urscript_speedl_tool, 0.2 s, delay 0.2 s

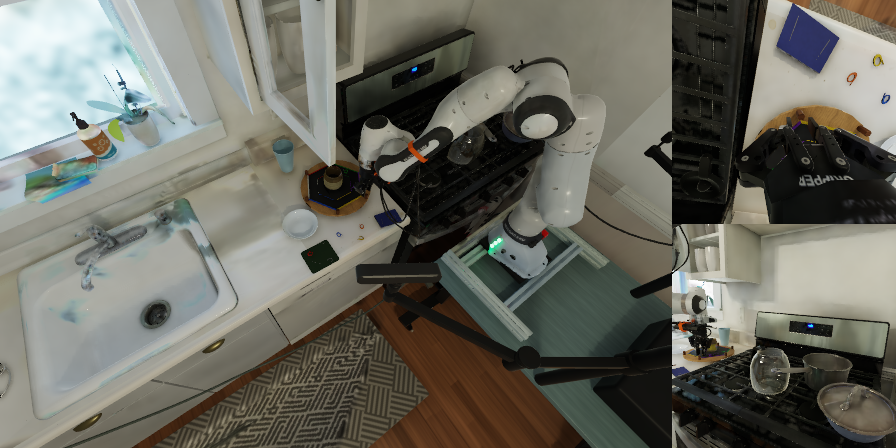R 120 997 773, -2 100 0, -67 -1 -74, 34. Camera 1056, 0 85 53, 100 0 0

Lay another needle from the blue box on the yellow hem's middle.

speedl(in_tool([0.247, 0.037, 0.057, 0.01, 0.05, 1.09]), a=5)
rq_move(183)
